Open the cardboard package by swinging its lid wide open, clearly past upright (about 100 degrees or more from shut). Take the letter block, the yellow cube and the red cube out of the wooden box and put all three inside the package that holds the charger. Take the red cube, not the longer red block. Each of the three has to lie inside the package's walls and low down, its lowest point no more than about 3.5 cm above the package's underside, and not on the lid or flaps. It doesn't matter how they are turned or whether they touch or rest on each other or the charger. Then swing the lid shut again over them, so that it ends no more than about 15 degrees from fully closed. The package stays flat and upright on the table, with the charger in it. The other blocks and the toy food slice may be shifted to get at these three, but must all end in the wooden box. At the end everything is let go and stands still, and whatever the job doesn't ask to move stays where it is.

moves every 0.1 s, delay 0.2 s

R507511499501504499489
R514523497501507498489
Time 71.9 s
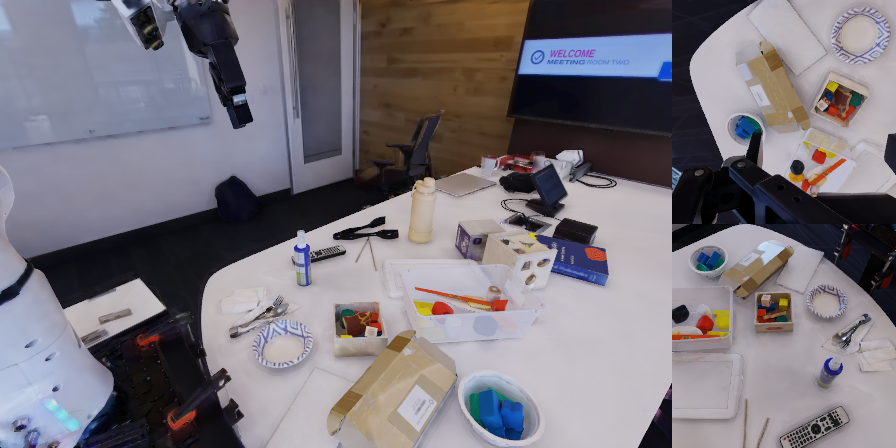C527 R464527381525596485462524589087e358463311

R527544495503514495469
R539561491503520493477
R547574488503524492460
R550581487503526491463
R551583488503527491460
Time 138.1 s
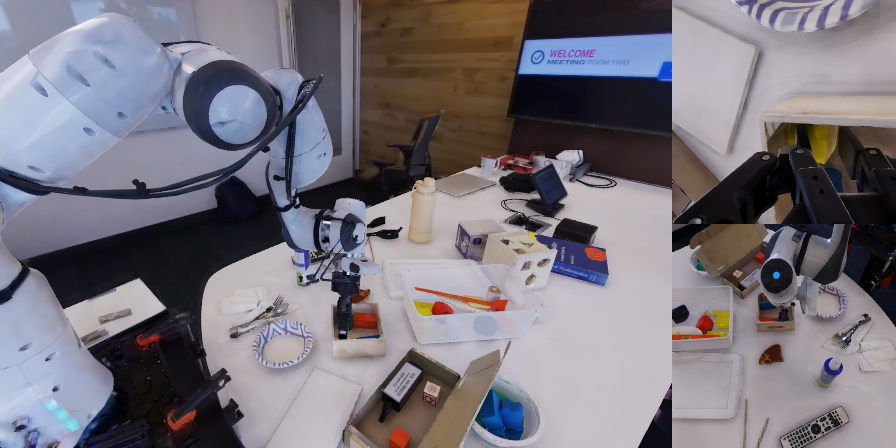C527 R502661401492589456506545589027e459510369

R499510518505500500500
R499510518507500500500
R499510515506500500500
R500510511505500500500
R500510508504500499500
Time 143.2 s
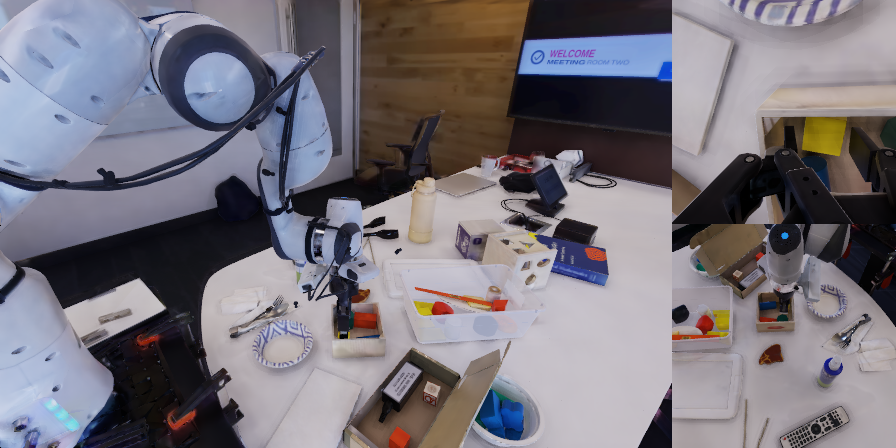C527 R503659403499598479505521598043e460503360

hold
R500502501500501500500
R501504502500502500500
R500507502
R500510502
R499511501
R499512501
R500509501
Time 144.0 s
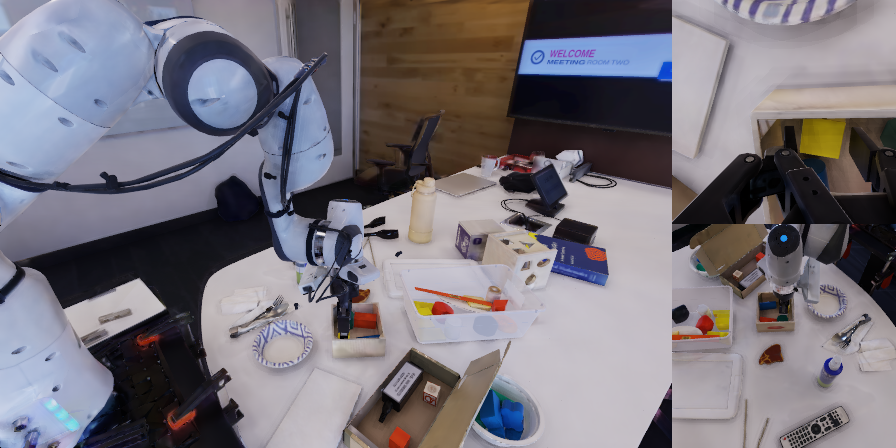C527 R503661403498598479506521598043e461504360

R500505501
R501502501500500499460
R501500501500500499460
R501500501500500499460
R501500501500500499467
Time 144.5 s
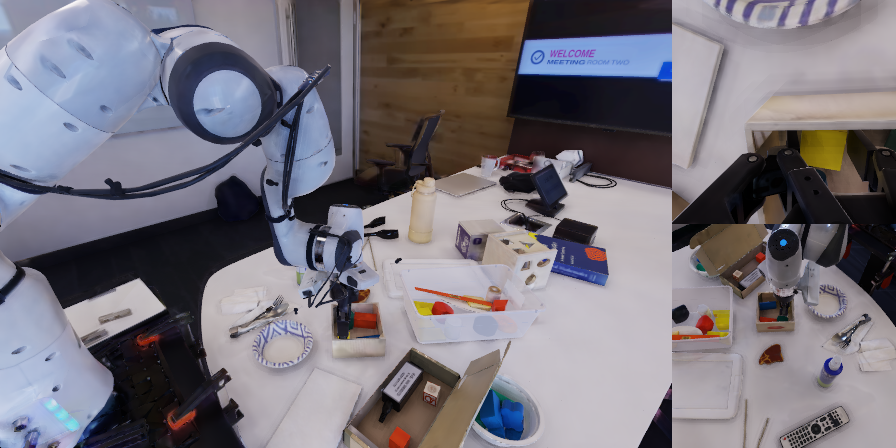C527 R503663403497598479506521598033e461506361

R501500501500500499467
R500500500500500499467
hold
hold
hold
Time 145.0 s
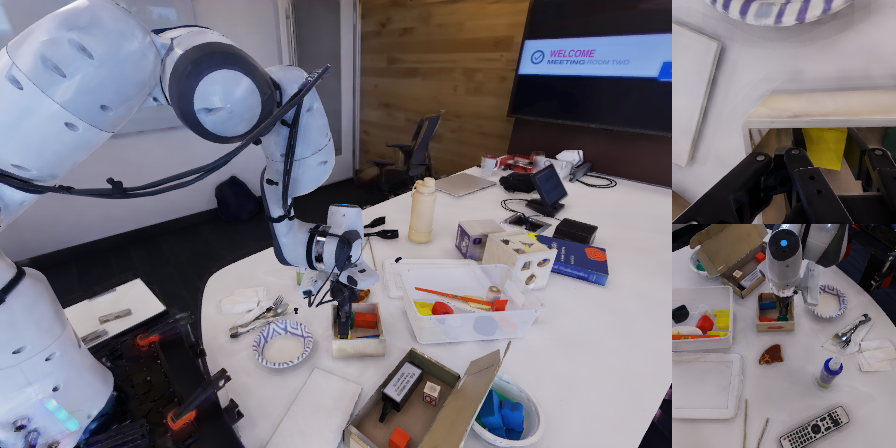C527 R503663404498598479506521598033e461506361

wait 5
R499488499
R498475498
R499456499
R499439499
R506431484501506501490
R512430466502512502490
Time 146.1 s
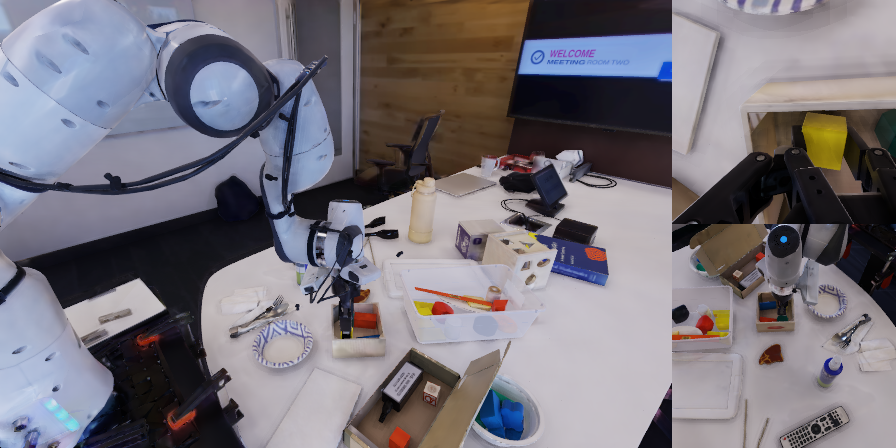C527 R506657405501598481507519598032e460502359

R522445442505519502490
R527460426507523502490
R529476419508525502490
R530485421510526501490
R532492425511527500490
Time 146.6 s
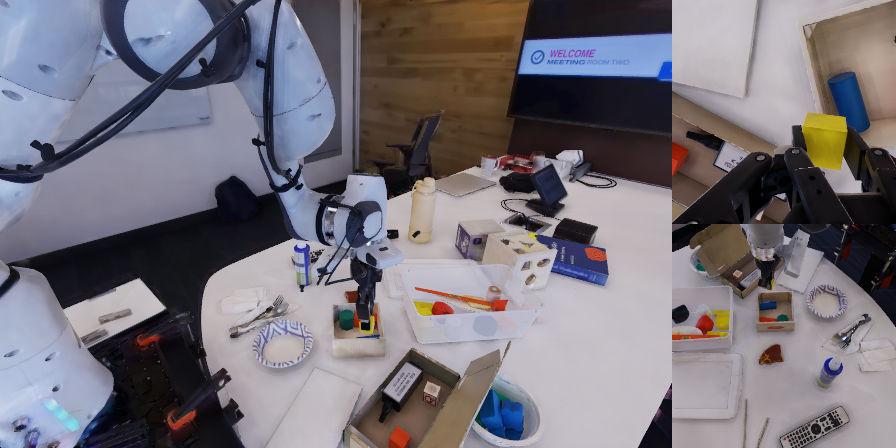C527 R520640388501599485530514594032e458490347

R533495428511527499490
R531504438510524499490e506505467
R529513447509521500490e510514473
R522529468507513501490
R518543485505506501490
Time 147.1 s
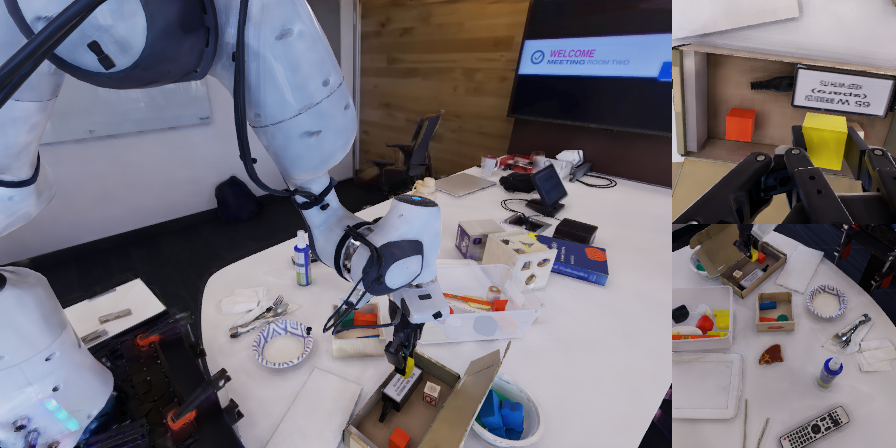C527 R534640358501600496561503579032e460491332

R513547497504502502490
R509547502504500502490
R507540503503499501490
R506535502
R504529502
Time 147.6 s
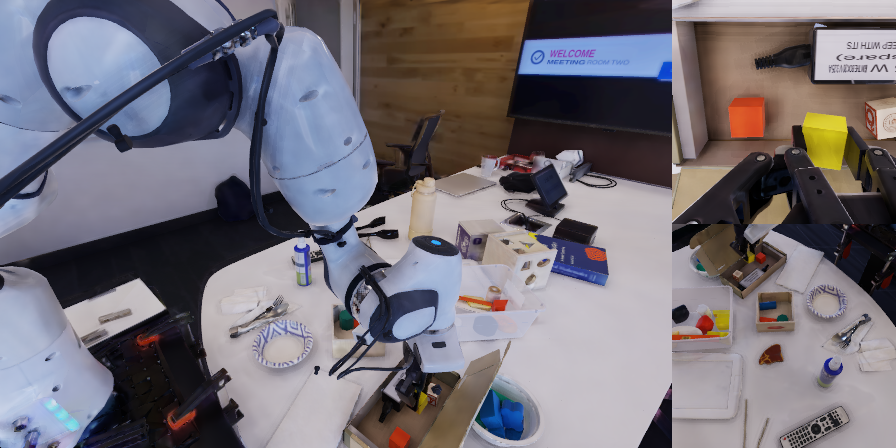C527 R538654353501600499566500575032e466501329

R503525502
R503517502
R504509501
R504503501
R504500500
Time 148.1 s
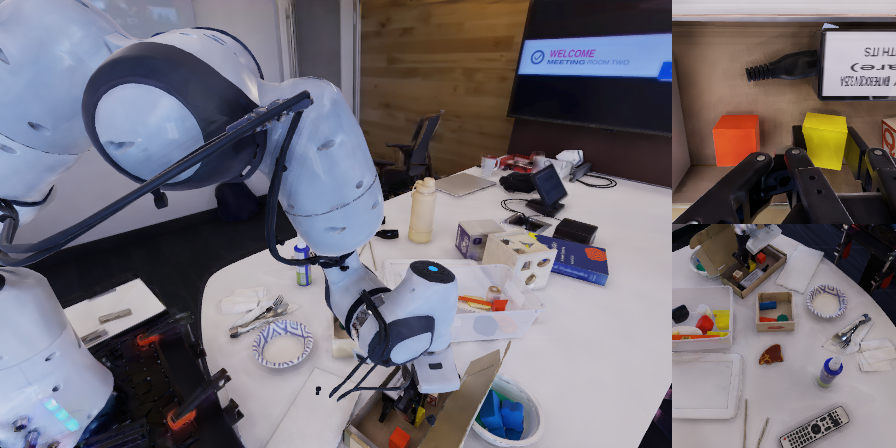C527 R538663354501600499566500575032e469508330

R503500500
hold
hold
hold
hold
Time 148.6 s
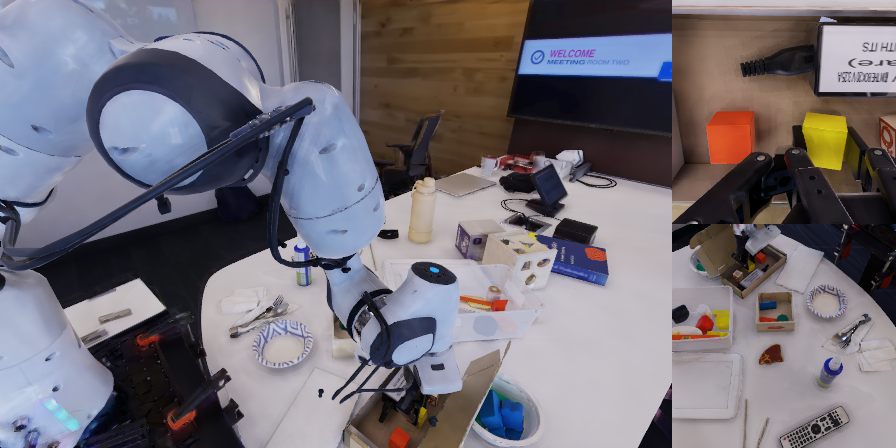C527 R539663354501600500565499576032e469509330

hold
hold
hold
hold
R498500500500501501514
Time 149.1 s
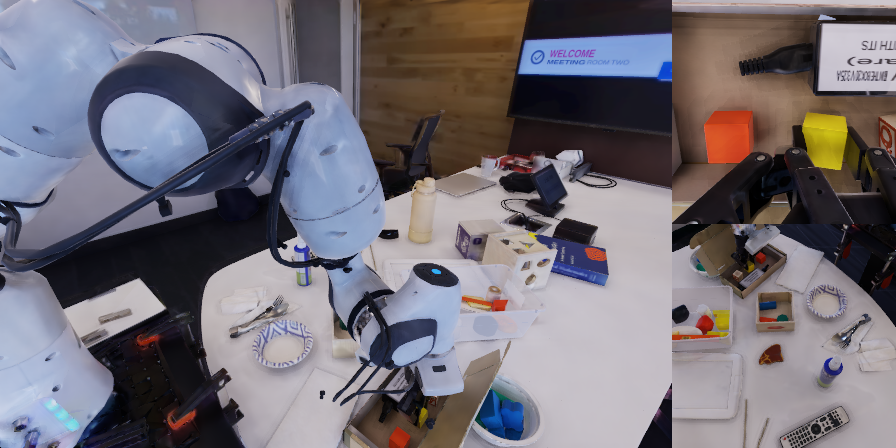C527 R539663354501600500565499576032e469509330

R498500501500501501514
R498500501500500501514
R499500501500500501513
R500500501500500500506
hold
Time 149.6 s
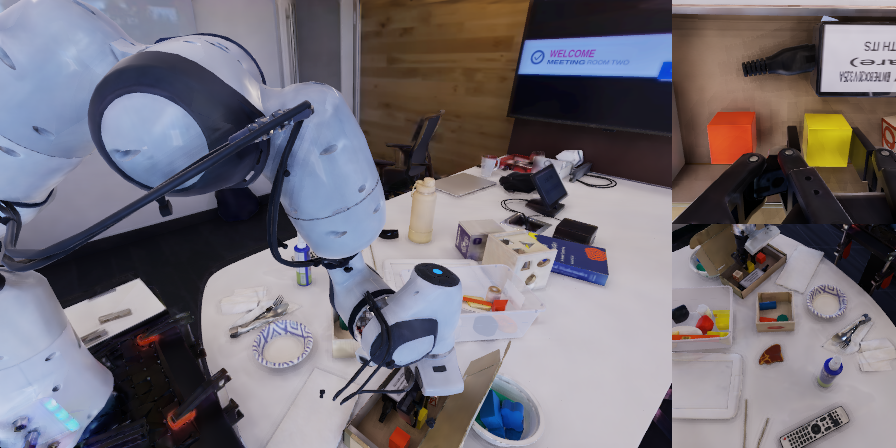C527 R539663353500600500565500576046e469509330

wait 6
R500487500
R500474500
R497454502
R492437502
R487417500500500501493
R483404497499501502493
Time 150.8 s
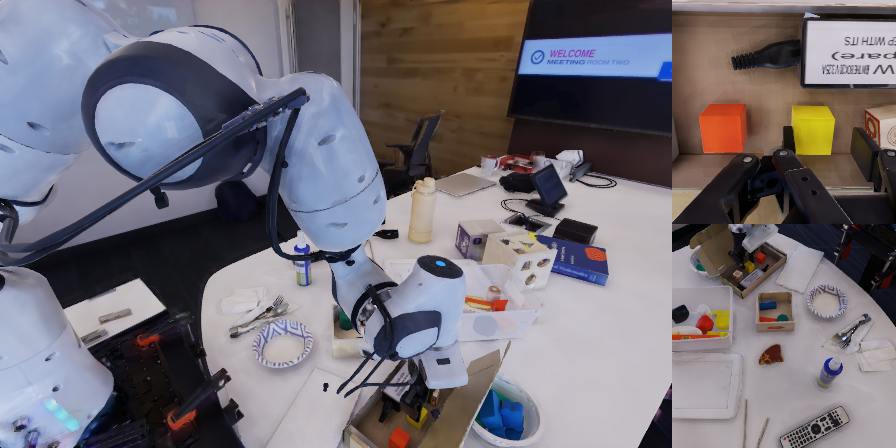C527 R542656355502600501565499576045e467504329

R486399488499500502486
R491399480499500502491
R508418464499499502493
R525437451
R541464443
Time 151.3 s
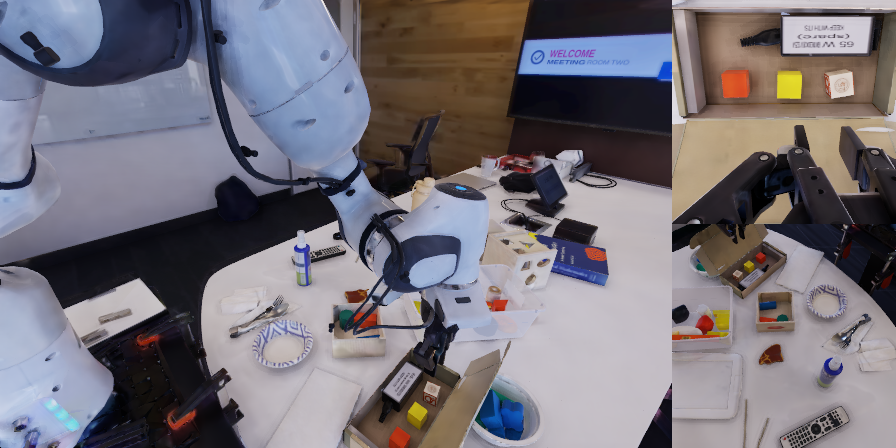C527 R545623353501600501566499575029e458487326

R554484440
R550510453e526536489
R543530465e531545494
R528549483
R516558495
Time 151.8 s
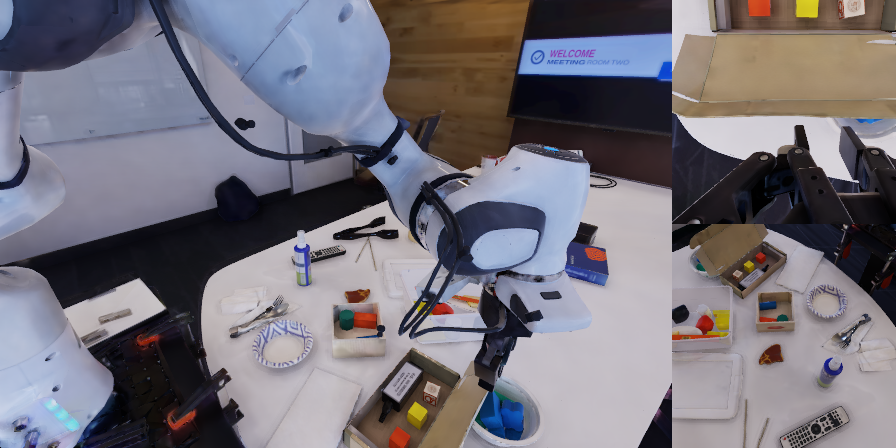C527 R561614332501600500566499575029e457488320

R504555506
R498549511
R489528517
R480510522498500498500
R469493527498501498500
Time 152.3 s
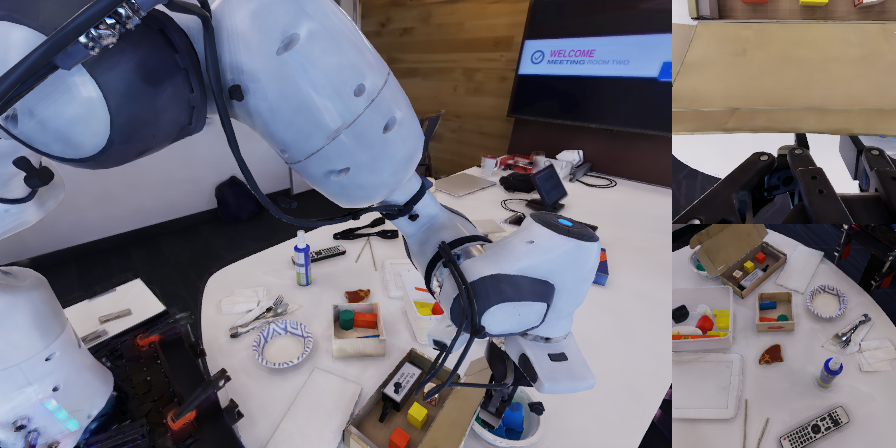C527 R561634334498600502565500576029e464499320

R458483531497501498500
R446482535497501498500
R438485538497501498500
R435497537497501498500
R435509535497501499500
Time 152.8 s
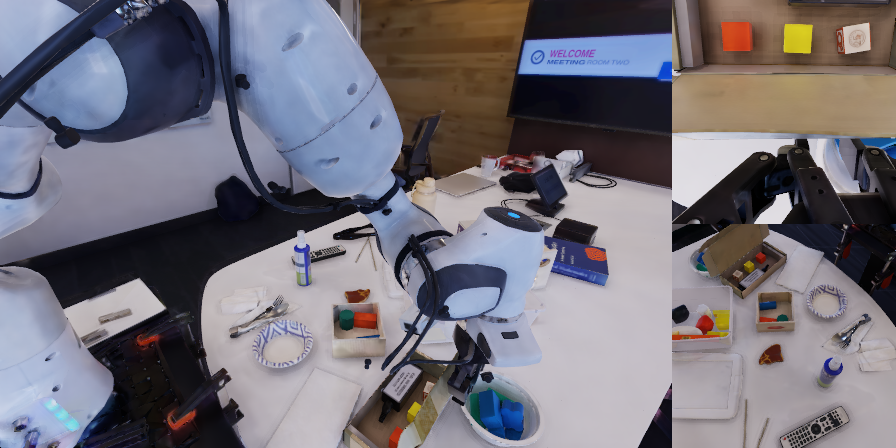C527 R551633348499600503565499576029e463495325

R442522528497500498500
R449532521497500498500
R462532512497501498500
R473531506497501498500e504508520
R484528501497501498500e506511517
